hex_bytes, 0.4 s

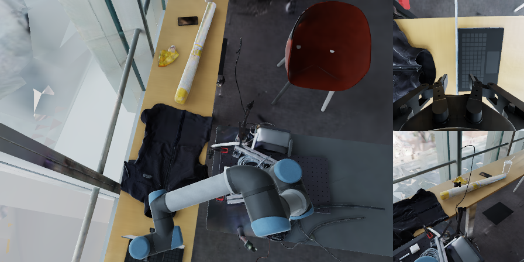R -205 1304 -87, 1 100 -1, -17 -1 -99, 44. Camera 1513, 0 94 34, 100 0 0

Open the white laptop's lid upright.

80A8084A37F98007FE014
